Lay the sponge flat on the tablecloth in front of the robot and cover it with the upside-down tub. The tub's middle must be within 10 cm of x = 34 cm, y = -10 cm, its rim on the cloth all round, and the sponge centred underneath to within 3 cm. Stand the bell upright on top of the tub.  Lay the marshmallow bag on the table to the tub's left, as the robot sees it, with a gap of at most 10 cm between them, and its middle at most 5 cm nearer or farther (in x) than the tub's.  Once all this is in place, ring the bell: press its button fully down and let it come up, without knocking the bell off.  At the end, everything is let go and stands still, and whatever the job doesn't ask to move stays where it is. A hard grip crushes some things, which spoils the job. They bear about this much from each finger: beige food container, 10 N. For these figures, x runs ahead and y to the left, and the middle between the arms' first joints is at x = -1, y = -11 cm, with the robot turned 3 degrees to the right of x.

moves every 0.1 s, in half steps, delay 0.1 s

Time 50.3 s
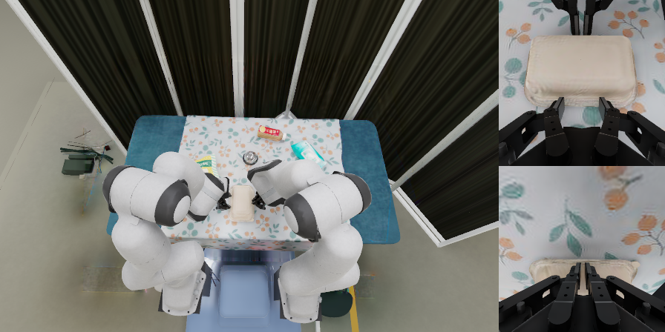C562 R508807363454589501498500400008e547655306 L478807363545590499499500400050e437653310

R466510512 L536504514501500491500
R466510512 L536502514501500491500
R466510512 L536502514501500491500
R466510512 L536502514501500491500
R466510512 L536502514501500491500
R466510512 L536502514501500491500
R479508511 L520500513501500491500
R490504513 L508498514501502491500
R512496513 L486484514501502491500
R534488510 L467470514501502491500
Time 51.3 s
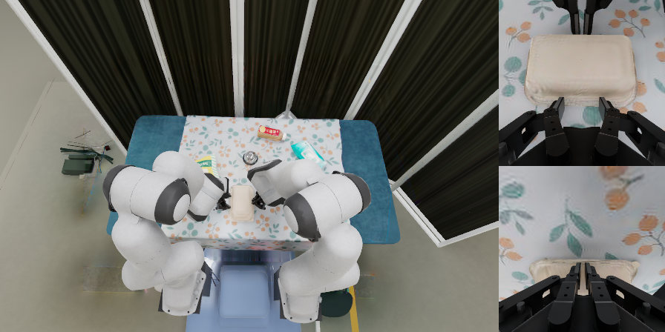C562 R508807363454589501498500400008e547654305 L478807363546589499500499400050e437653309

R534452510 L468430513501502493500
R530418510 L472390511
R508398514500496500500 L456388514502496506500
R490388517500494496500 L433400510502492514500
R483404511500494494500 L425430502502490516500
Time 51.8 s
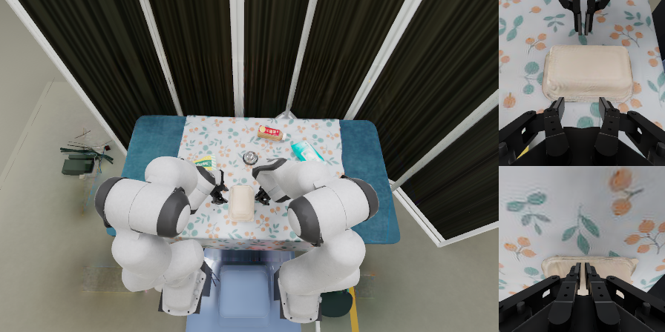C562 R511798368454589500501500400008e549652300 L473794368548588499501499400050e438650299

R471434520501492491500 L414460500500490515514
R461464531500490489500 L406482503497490514514
R449484544499490487500 L400492508495490515514
R440496559498490486500 L398496515496488512500
R433504570498490486500 L400496519496488512500
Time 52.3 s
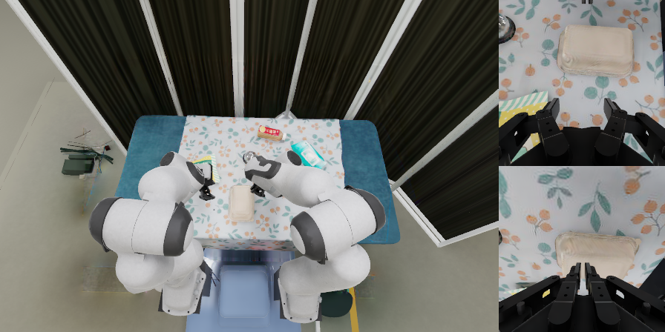C562 R504788373459591499508503400008e549650294 L456790371539592502508499400064e440648290

R434514576498490484500 L404494524496488512500
R434520581498490486500 L405494528497488514500
R434524583498490486500 L406494534499488513500
R435524585498490486500 L405496538498488512500
R438522586498490486500 L404498539498488512500
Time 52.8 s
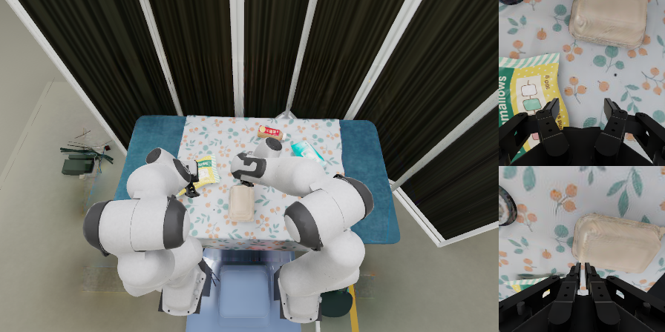C562 R491787384467594497517503402008e545654303 L438789374531595503516498401064e437648291

R440520585498490486500 L403502542498486512500
R441518584498490484500 L405506543498486512500
R442516582498490484500 L406510545498488512500
R442514582498492484500 L406510545498488512500
R444514581498492484500 L406510545497488510500
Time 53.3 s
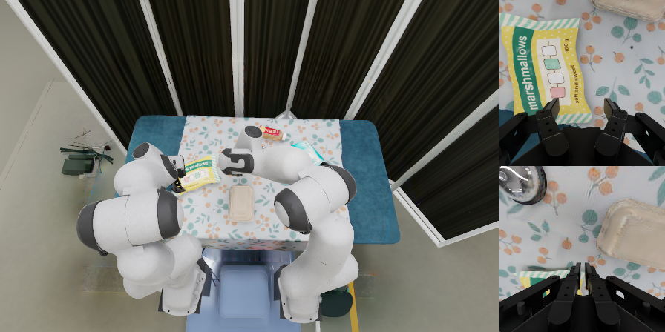C562 R479788396475597496526503403008e540660314 L420788379522597504524499403064e433649294

R449520581498492484500 L406514545497488510500
R456524578500492483500 L411518542497488510500
R464526571500494483500 L421522539499490509500
R481524555499498487500 L448520532500492504500
R488526546497500488500 L459526527500494504500
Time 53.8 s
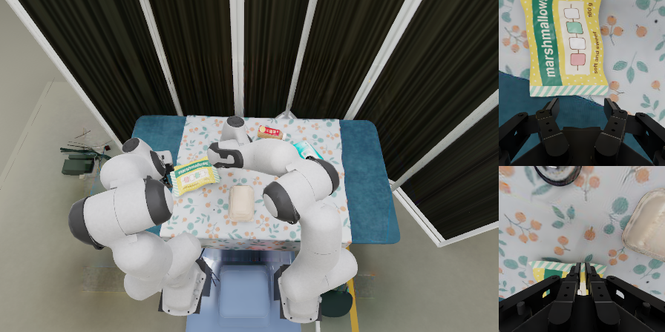C562 R469790405481598496533502406008e534667321 L405789384516599504531499405064e426650299

R497528540499500487500 L467528524500494504500
R501528539499500487500 L468530522500496504500
R500526537499500487500 L470530521500496504500
R502522532500500489500 L473526519
R506522530498502490500 L479526517
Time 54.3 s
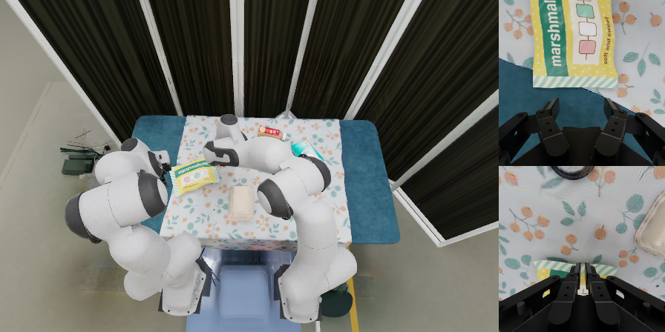C562 R466793409484599495536501407008e531671325 L401793385514599504533499406064e422651304

R509524527499504492500 L483524518
R512524525499504492500 L484526515501498502500
R513526523501504491500 L484526515
R513522523501504491500 L486522514
R513518521501504491500 L489516515
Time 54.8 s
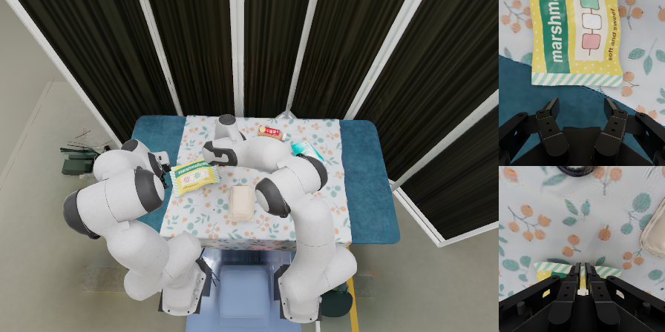C562 R465796409485599494536500407008e530673327 L400797385513599504534499406064e420652306

R512512523501504493500 L489512515
R512510523501504493500 L489508515
R513508523501504493500 L489506515
R513508523501504493500 L490506513
R511508517500504494500 L492508512
